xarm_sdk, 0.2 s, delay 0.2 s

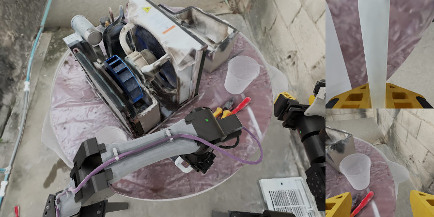R 317 -329 283, 94 -10 -33, -10 -99 0, 59. L 166 -82 105, -16 -2 -99, -62 -78 12, 9. Camera 49 -21 736, 43 8 -90, 8 -100 -5
right.set_servo_cartesian([317.0, -329.0, 282.5, 179.4, -71.0, -5.2])
right.set_gripper_position(535)
left.set_servo_cartesian([166.2, -82.3, 104.9, 173.3, 6.3, -39.2])
left.set_gripper_position(80)

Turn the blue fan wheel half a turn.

left.set_servo_cartesian([157.5, -73.8, 47.0, 175.7, 11.6, -39.1])
left.set_gripper_position(0)
